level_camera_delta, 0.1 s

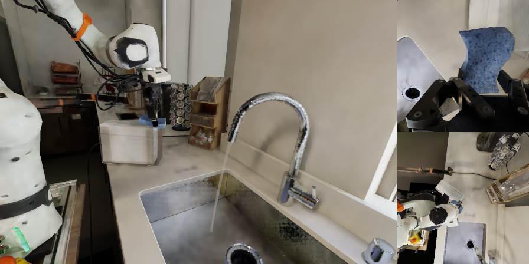R -159 201 724, 9 98 17, 2 -17 99, 62. Camera 422, 2 31 95, 100 -6 0

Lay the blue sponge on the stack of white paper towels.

R475486520495499496460
